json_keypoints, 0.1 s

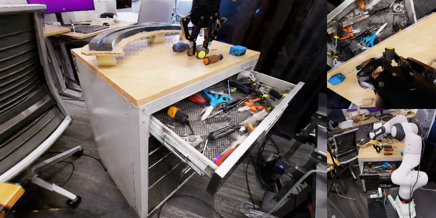R 592 158 66, -3 0 -100, 56 83 -2, 30. Camera 341 602 201, 52 -62 -59, -74 -67 6
{"arm": {"points": [595.7, 158.4, 185.8, 578.4, 137.6, 66.3, 606.5, 179.2, 65.5]}}

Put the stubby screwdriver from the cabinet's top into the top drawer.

{"arm": {"points": [516.3, 156.7, 180.7, 511.7, 148.1, 60.7, 520.5, 166.3, 60.7]}}
